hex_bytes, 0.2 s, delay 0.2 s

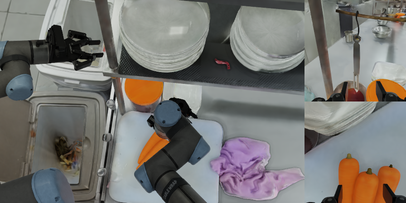R 47 1326 321, 1 100 3, 80 1 -60, 64. L -179 1139 571, 90 36 23, 25 -1 -97, 46. Camera 1460, 0 95 32, 100 0 0

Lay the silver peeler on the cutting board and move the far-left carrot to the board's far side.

80080D7F7800800800494800805803800800800798
